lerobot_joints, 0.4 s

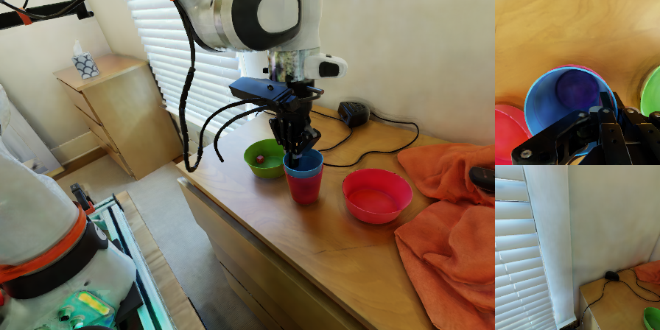R joints -7 7 0 -143 -8 141 4, 420 -63 76, -18 -8 -98, 7 99 -9, 6. Camera 135 -394 422, 38 70 -61, 79 -59 -18
{"j1.pos": -6.7, "j2.pos": 6.6, "j3.pos": 0.2, "j4.pos": -143.2, "j5.pos": -7.9, "j6.pos": 141.1, "j7.pos": 3.8, "grip.pos": 7}

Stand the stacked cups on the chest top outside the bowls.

{"j1.pos": -6.7, "j2.pos": 6.3, "j3.pos": 0.3, "j4.pos": -143.8, "j5.pos": -7.9, "j6.pos": 141.4, "j7.pos": 3.8, "grip.pos": 25}
